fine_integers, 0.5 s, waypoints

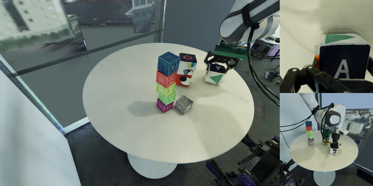R 583 -230 55, -2 1 -100, 83 56 -1, 88. Camera 294 433 518, 59 -35 -72, -53 -85 -2
58315,-22958,5545,-14592,-27576,23,8797

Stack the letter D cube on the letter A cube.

59547,-20737,17587,-13960,-28129,-30,8757
